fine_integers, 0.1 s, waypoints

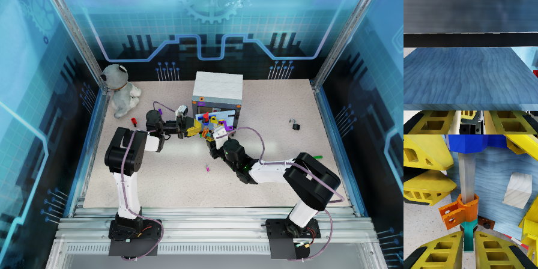R 340 7 131, 80 51 -31, 54 -84 2, 8. L 370 57 167, 0 -100 1, 0 1 100, 20. Camera -151 34 984, 51 1 -86, 0 -100 -1
33991,658,13076,-22170,-6666,-16140,789,37010,5664,16688,15627,-7,60,2011

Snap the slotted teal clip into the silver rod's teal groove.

34260,486,12928,-22323,-6859,-16004,0,37216,7373,16566,15593,501,444,2024
